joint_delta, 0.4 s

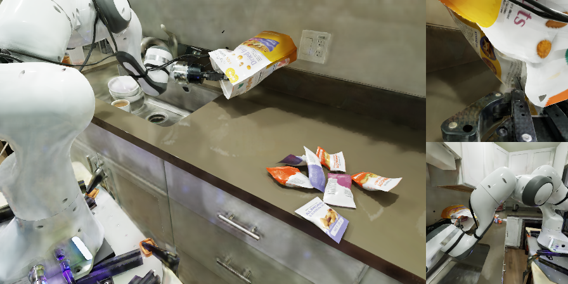R joints 50 66 -20 -71 -70 97 -67, 714 207 97, 55 -83 0, -78 -52 36, 5. Camera -18 -462 493, 56 59 -58, 73 -69 1

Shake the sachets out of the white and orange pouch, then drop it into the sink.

R476510485541491558681495
